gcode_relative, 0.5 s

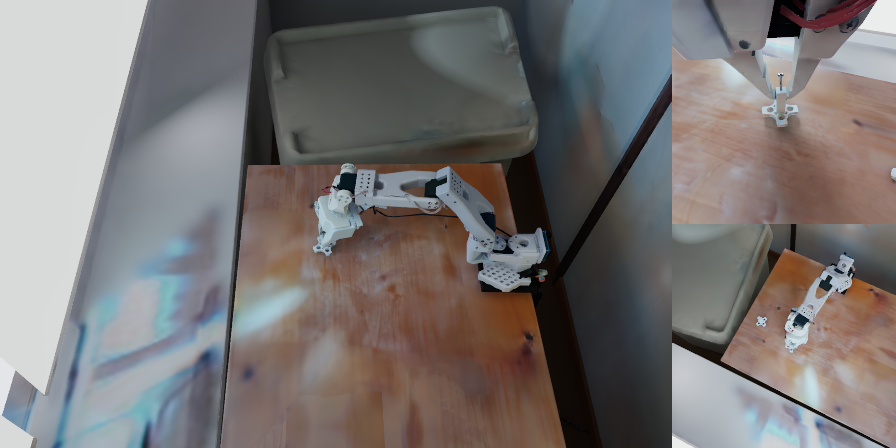R 299 -40 42, 24 -3 -97, 34 -93 11, 10. Camera 267 555 915, 1 -58 -82, -100 -2 0

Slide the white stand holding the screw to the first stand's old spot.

G91 G1 X-33.1 Y-62.7 Z-5.1 A-0.1 B-0.3 C-14.7 S0.0
